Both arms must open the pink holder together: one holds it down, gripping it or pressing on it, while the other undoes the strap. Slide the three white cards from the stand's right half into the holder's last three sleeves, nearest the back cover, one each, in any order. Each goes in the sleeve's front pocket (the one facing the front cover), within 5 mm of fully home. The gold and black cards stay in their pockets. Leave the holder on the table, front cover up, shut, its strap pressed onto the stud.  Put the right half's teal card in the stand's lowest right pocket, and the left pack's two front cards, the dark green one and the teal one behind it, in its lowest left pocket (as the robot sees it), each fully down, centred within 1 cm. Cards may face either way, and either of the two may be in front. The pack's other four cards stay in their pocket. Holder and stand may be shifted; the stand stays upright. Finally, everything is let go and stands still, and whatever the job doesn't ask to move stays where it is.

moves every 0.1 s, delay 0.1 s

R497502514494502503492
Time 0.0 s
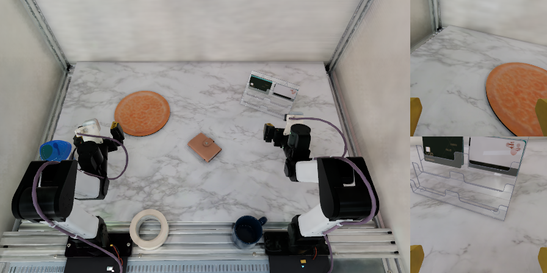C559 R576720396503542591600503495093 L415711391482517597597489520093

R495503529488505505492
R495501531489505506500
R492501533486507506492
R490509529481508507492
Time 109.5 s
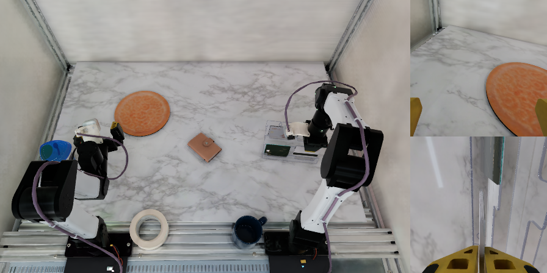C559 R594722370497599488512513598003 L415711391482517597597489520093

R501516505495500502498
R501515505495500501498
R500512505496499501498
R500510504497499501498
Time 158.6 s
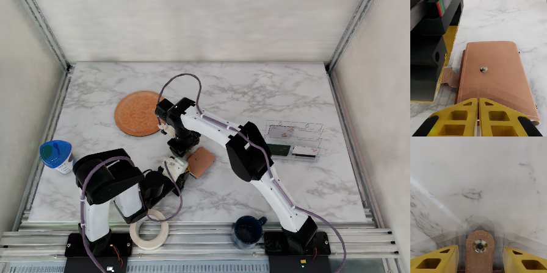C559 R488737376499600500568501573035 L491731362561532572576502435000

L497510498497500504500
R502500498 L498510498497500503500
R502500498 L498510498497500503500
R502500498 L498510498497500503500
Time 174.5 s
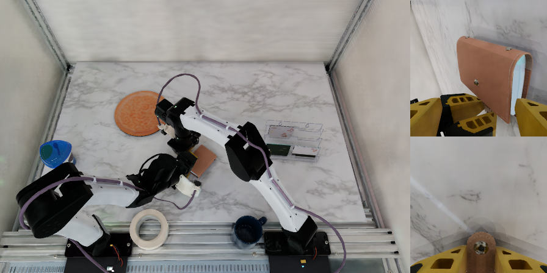C559 R488737376500600500567500574021 L496725361558556559460583461059

L504485503504500495500
L504488503503500496500
L503491503502500497500
L502496501
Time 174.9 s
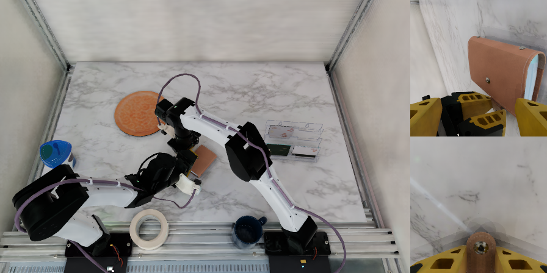C559 R488737376500600500567500574021 L497721361560552561462585464059

hold
hold
hold
hold
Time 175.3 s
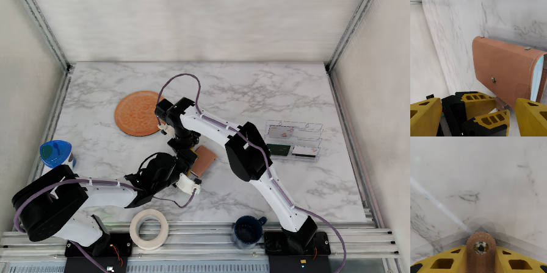C559 R488737376500600500567500574021 L497721361560552561463586464059

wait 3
L496505498
L492509497499500502500
L492509496
L492513496498500503500
L492516496497500504500
L492518496497500504500
L493521496496500505500
L493524497495500506500
L493527497495500506500
L493524497495500506500
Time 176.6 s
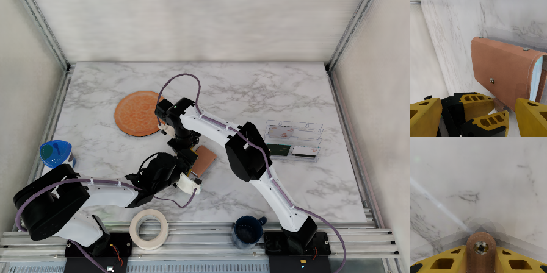C559 R488737376500600500567500574021 L497722362559553561462585463059

L494518497496500504500
L494514498497500503500
L494514498497500503500
L495514498497500503500
L495514497497501503500
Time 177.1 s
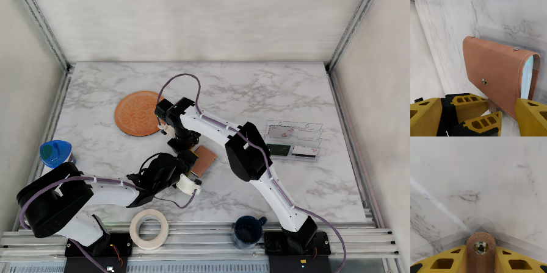C559 R488737376500600500567500574021 L497724362558555560461584462059

L496512497498501503500
L497509497
L497509497
L495506495499501501500
L494503493
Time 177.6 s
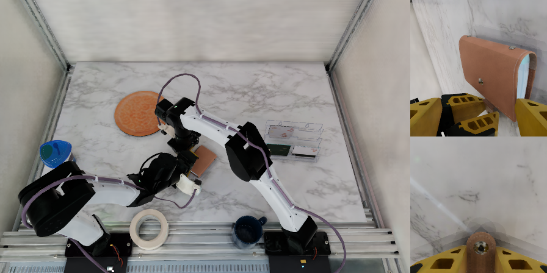C559 R488737376500600500567500574021 L496725362558555560460583461059

L493503492
L492504491
L493506493
L496507495499501502500
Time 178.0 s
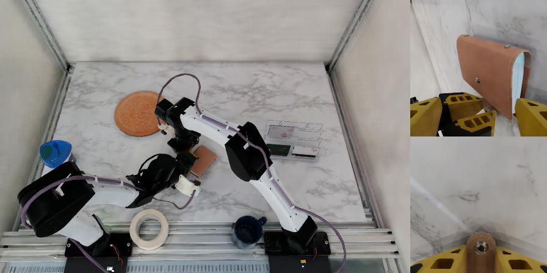C559 R488737376500600500567500574021 L495726361558556560460583461059

L500505499
L502505501499501502500
L502504501
L502500501
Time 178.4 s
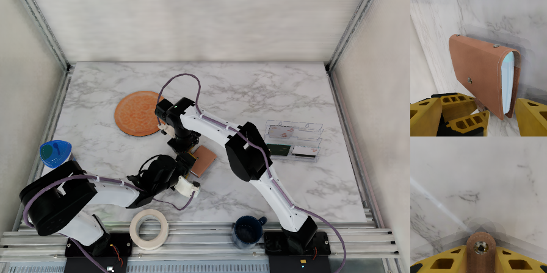C559 R488737376500600500567500574021 L495728361557558559459582460059

L503497501
L503496501
L503496501
L503496501
L503496501
L503497501
L502498501
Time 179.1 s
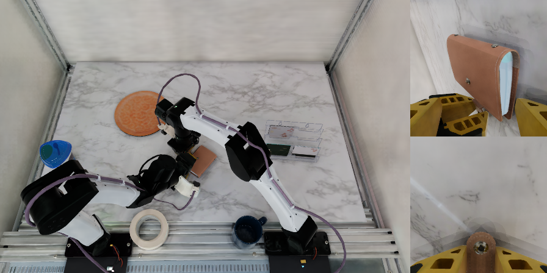C559 R488737376500600500567500574021 L495728361557557559459582460059

hold
hold
hold
hold
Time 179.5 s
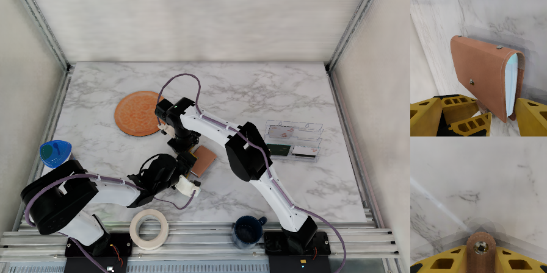C559 R488737376500600500567500574021 L496727361557557559459582461059

L501501501
L502501502
L503501503
L502503504
L503503504
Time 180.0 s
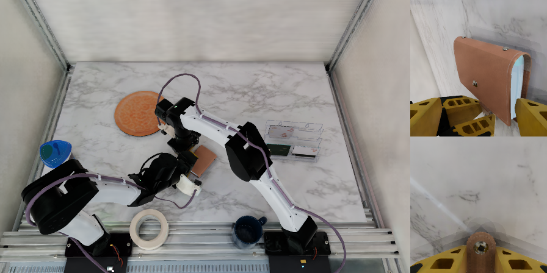C559 R488737376500600500567500574021 L496727362558557559459582461059

L503502505
L502502504
L502501504
R498500498 L501501503
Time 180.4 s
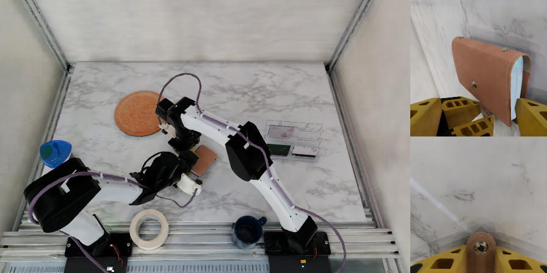C559 R489737377501600500568500574021 L497727362557557558458582460059

R498500498 L501501503
R498500498 L501501503
R498500498 L501501503
R498500498 L501500503
R498500498 L501499503
R498500498 L501499503
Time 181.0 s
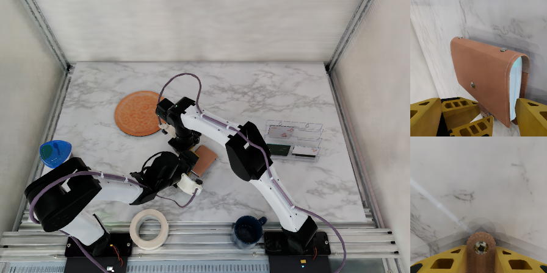C559 R489737377501600500568500574021 L497728362557558558458582460059

R498500498 L501499503
R498500498 L501499502
R498500498 L501499503
R499500498 L501499503
R499500498 L501499503
R499500499 L501499503
L501499502
R499500498 L501499503
R499500498 L501499503
L501499502
L501499502
L501499503
L501499503
L501499502
L501499502
L501499502
L500496502
L500493502502499498500
L500490502502499497500
L501487502503499497500
L502483503504499496500
L502480504504499495500
L502481504504499495500
L503481504504499495500
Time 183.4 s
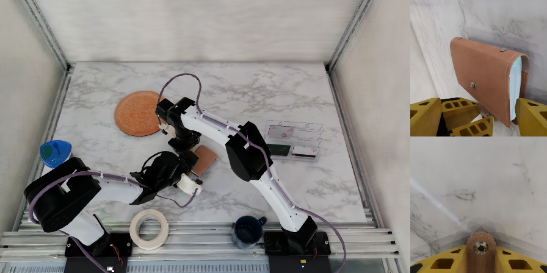C559 R488737376501600500567500574021 L497728362557558558458581460059

L503481505505499495500
L503481505505499495500
L503481505505499495500
L503481505505499495500
L503482505505499495500
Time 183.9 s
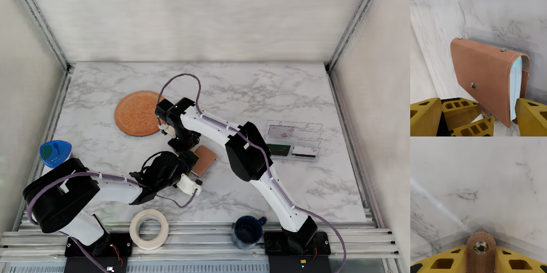C559 R488737376501600500567500574021 L497727362558558557458581460059

L503485506504498496500
L502488506504498496500
L502489506504498496500
L503489506504499496500
